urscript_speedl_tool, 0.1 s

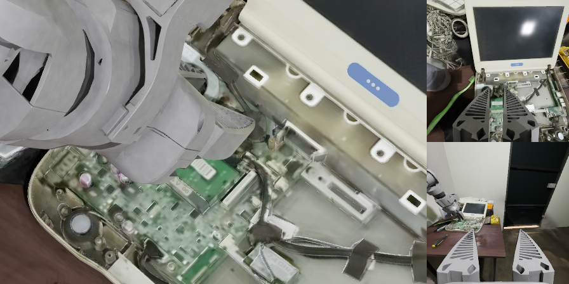R 43 591 -141, 57 34 75, 80 -3 -60, 119. L -5 757 333, 32 90 30, 70 -1 -72, 36. Camera 804, 0 93 38, 100 1 0

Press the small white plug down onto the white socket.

speedl(in_tool([0.000, 0.000, 0.000, 0.00, 0.00, 0.00]), a=5) # right
rq_move(3) # right
speedl(in_tool([0.003, -0.004, -0.006, 0.00, 0.00, 0.00]), a=5) # left
rq_move(178) # left
